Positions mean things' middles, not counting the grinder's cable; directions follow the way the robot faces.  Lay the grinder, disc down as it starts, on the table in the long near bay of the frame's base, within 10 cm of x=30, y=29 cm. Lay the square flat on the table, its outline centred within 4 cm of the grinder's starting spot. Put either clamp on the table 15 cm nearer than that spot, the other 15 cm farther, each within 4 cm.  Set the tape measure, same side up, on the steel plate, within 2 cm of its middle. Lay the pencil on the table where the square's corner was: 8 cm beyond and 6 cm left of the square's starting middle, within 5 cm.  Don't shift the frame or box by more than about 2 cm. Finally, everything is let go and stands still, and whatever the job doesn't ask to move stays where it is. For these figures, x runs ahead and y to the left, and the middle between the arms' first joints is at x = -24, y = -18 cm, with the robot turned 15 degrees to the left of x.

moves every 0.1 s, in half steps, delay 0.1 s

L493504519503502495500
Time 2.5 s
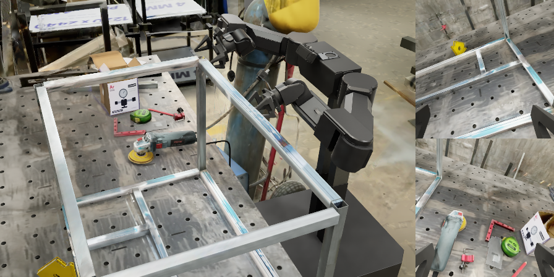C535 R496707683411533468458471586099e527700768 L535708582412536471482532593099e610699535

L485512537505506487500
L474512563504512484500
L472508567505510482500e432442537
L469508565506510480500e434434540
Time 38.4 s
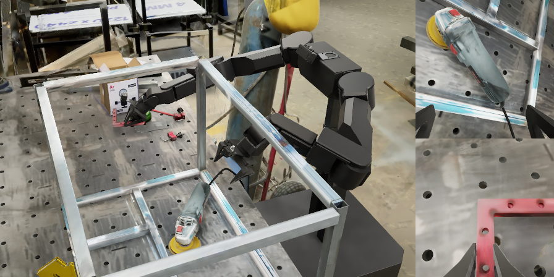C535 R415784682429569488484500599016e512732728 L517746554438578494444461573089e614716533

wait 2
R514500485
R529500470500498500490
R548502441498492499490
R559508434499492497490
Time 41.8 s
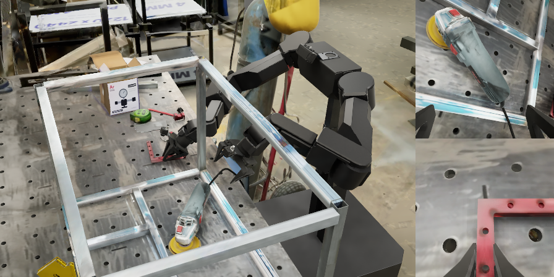C535 R460794633430569483476499597016e517748708 L517746554438578494444461573089e614716533

R503522495
R505518496
R506514496
R507510495
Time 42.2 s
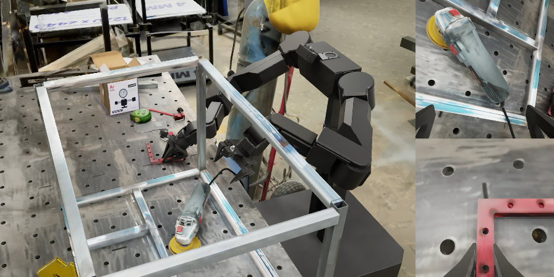C535 R459796633430569483476499597016e517750708 L517746554438578494444461573089e614716533

R507510495
R507510495
R507510495
R505508496
R501504498
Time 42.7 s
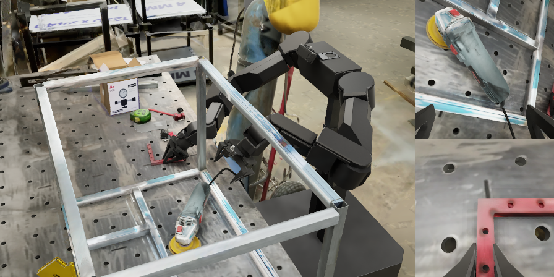C535 R460796633430569483476500597016e517750708 L517746554438578494444461573089e614716533

R502504501
R502504501
R502504501
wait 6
R502502501500500500524
R502502501502500501524
R500500500500500500520
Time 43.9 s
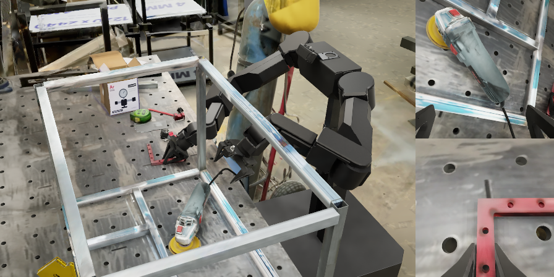C535 R460797633430569483476500597035e518750707 L517746554438578494444461573089e614716533

hold
hold
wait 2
R502482501
R504464502
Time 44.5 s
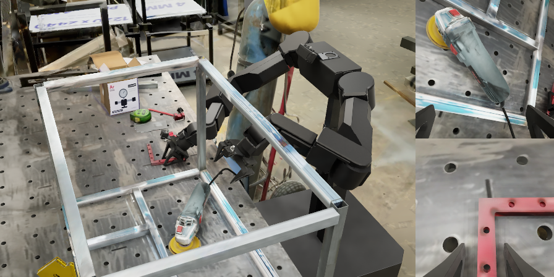C535 R460797633431570483477500597038e517749708 L517746554438578494444461573089e614716533

R510430507499498502538
R510398512500492504538
R500408538500488504523
R501440559501484503505
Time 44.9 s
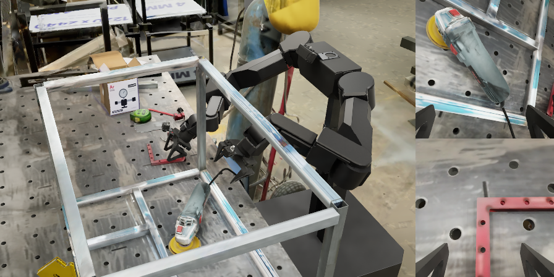C535 R462783636432571482475501597074e515744714 L517746554438578494444461573089e614716533

R509472565503486499500
R511486566504486497500
R514490561502482496500
R511492566500484496500
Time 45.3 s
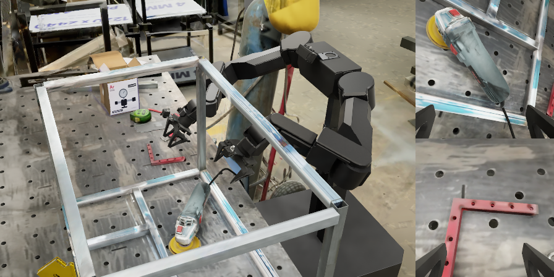C535 R463780649436573476464499593074e514738730 L517746554438578494444461573089e614716533

R507496573501486494500
R510498573501486494500
R509494570502488496500
R508500563502488496500
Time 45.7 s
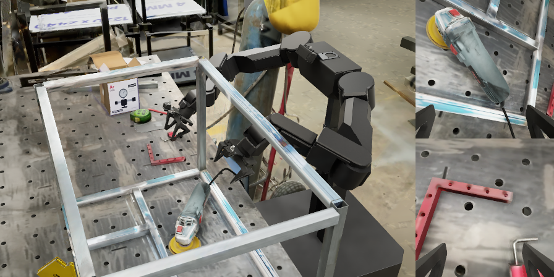C535 R464781662441576472456498590074e517736744 L517746554438578494444461573089e614716533

R510506550500488496500
R508508542500492496500
R507506535499494497500
R505500525498494499500
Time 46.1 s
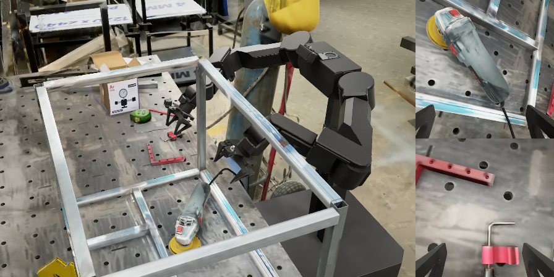C535 R465784673446578469449499586074e521734755 L517746554438578494444461573089e614716533

R505498516
R504500513500498500500
R506500510498496499500
R506502514
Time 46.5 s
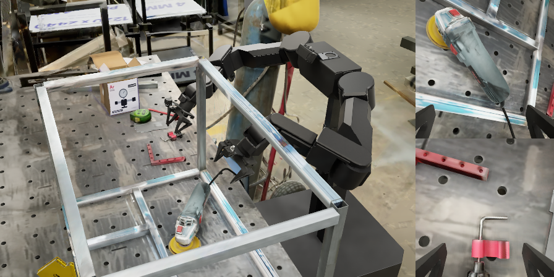C535 R466785675447579468447499585074e523733758 L517746554438578494444461573089e614716533

R505502516501498498500
R504502513501496498500
R503502511
R501502512
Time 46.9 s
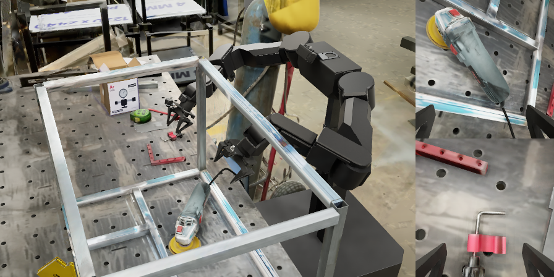C535 R466786678448579468445499584074e524733760 L517746554438578494444461573089e614716533

R503500508
R503498504
hold
hold
hold
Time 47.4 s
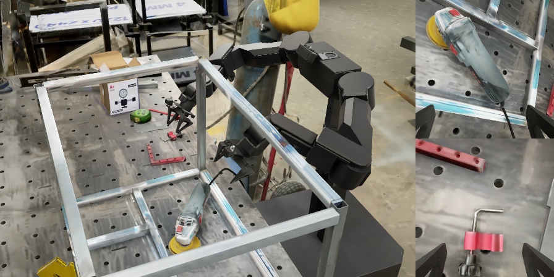C535 R466786678449580468446499584074e524733761 L517746554438578494444461573089e614716533

hold
R504498497
R502498496
hold
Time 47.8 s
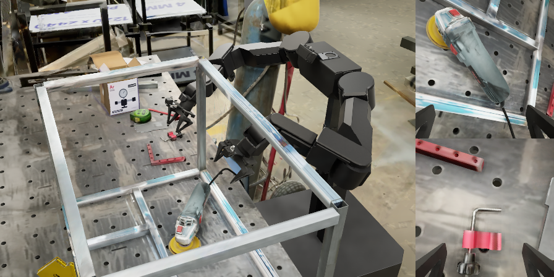C535 R466786679449579468446499584074e524733761 L517746554438578494444461573089e614716533

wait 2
R497516496
R494530495498498499500
R495540497
R491530504
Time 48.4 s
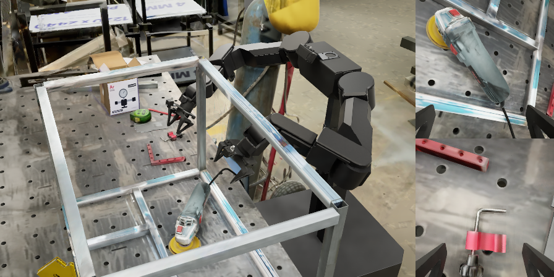C535 R466789679449579466444500583074e524734761 L517746554438578494444461573089e614716533

R493522496
R495520493
R495524497
R495524497
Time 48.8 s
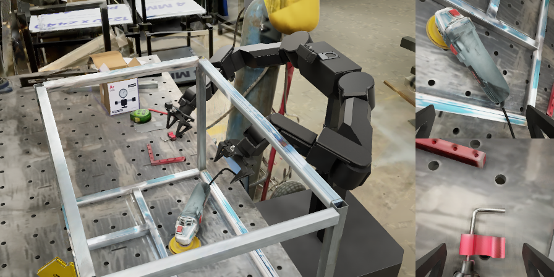C535 R465792678449579466445500583074e524735760 L517746554438578494444461573089e614716533

R493522496
R495524497
R495522497
R497518501
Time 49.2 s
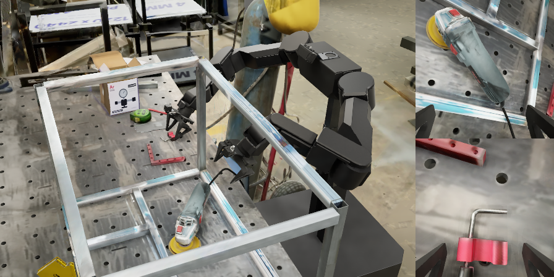C535 R465794678449579466445501583074e524737759 L517746554438578494444461573089e614716533

R498512499
R499510497
R499510497
R499508497
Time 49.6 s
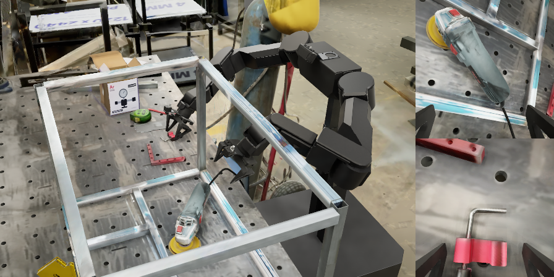C535 R465795678449579466445501583074e524737759 L517746554438578494444461573089e614716533

R498506499
R499504502
hold
hold
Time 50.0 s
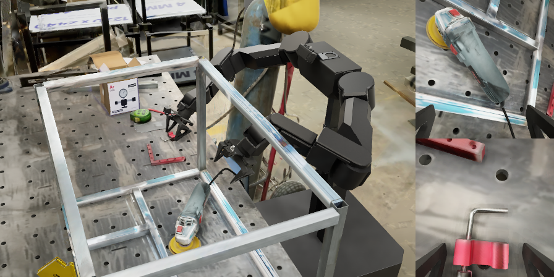C535 R465796678449579466445501584074e524737759 L517746554438578494444461573089e614716533

hold
hold
hold
R499500497500500500460
R500500500500500500460
